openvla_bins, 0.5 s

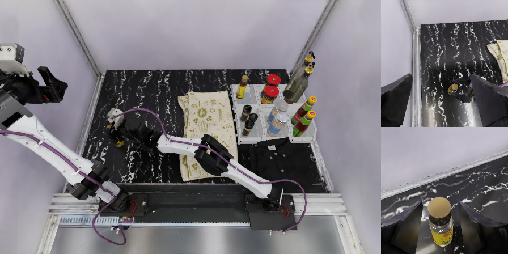R -356 7 948, -91 -29 29, 40 -79 47, 54. L -420 -130 638, 10 -66 74, 100 7 -7, 86. Camera 951, -1 -51 -86

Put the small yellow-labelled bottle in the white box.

124 121 119 132 118 133 140 128 128 128 128 128 128 255
